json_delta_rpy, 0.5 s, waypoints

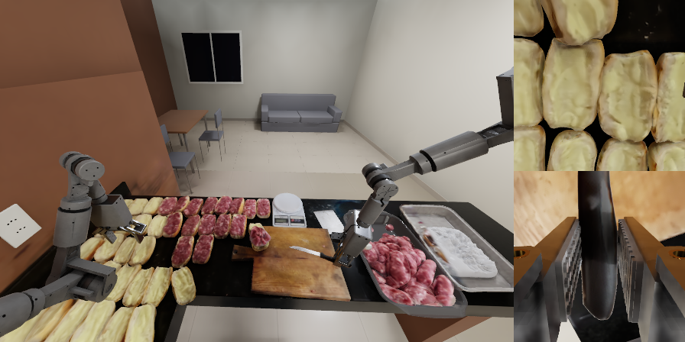R 386 -284 109, 4 7 -100, 91 -42 0, 19. L 428 442 159, 3 2 -100, 2 -100 -2, 81. Base. Camera 54 1 695, 83 -1 -55, -1 -100 0

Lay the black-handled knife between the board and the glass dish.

{"right": {"position": {"x": -11.5, "y": -32.4, "z": -21.5}, "rotation": {"roll": -1.0, "pitch": 0.6, "yaw": -30.9}, "grip": 0.09}, "base": {"forward": -0.1, "left": -0.1, "turn_left": 0.0}}
